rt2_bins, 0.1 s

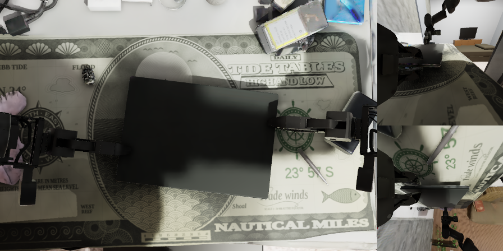R 366 -204 38, 9 87 -48, 6 48 88, 22. L 306 137 36, -11 -86 -49, 5 49 -87, 24. Camera 302 1 848, 7 -1 -100, 0 -100 1

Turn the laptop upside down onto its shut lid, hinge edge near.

0 120 134 136 138 128 131 255 117 135 135 120 130 132 255
